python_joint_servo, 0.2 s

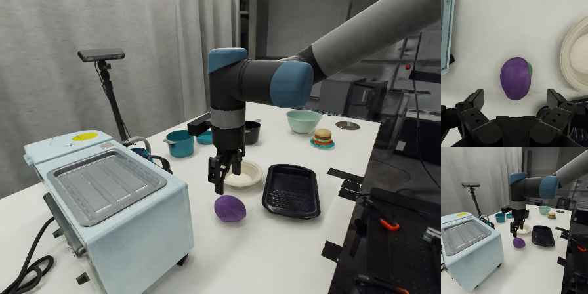R joints -182 -77 111 -124 -90 -6, 525 116 120, 0 0 -100, 7 -100 0, 85. Camera 288 501 446, 50 -74 -45, -84 -54 -3
arm.servo_j([-3.177, -1.346, 1.934, -2.157, -1.570, -0.101])
arm.gripper.move(0.085)

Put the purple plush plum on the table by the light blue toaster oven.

finish()
